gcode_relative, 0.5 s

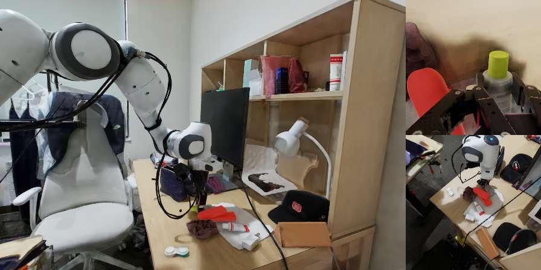R 654 123 21, 1 0 -100, 34 94 0, 35. Camera 240 -503 426, 55 82 -14, 83 -56 2

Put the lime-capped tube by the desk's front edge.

G91 G1 X-6.5 Y4.5 Z25.2 A0.0 B0.0 C0.0 S0.1
